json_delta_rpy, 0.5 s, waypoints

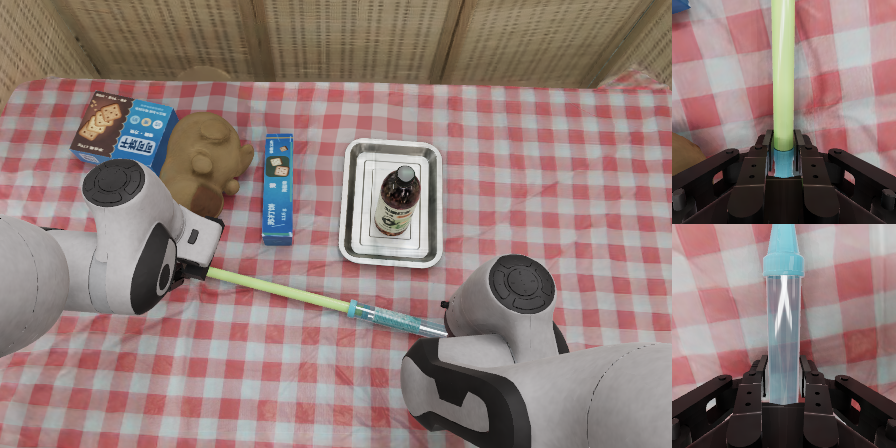R 398 -200 21, 0 0 -100, -99 15 0, 25. L 466 261 20, 0 0 -100, -99 15 0, 17. Camera 239 -14 866, 37 3 -93, 11 -99 1

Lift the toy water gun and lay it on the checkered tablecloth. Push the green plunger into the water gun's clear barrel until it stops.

{"right": {"position": {"x": -0.6, "y": -0.4, "z": 91.9}, "rotation": {"roll": 0.0, "pitch": 0.1, "yaw": -0.1}, "grip": 0.00}, "left": {"position": {"x": -0.8, "y": -0.3, "z": 91.4}, "grip": 0.00}}
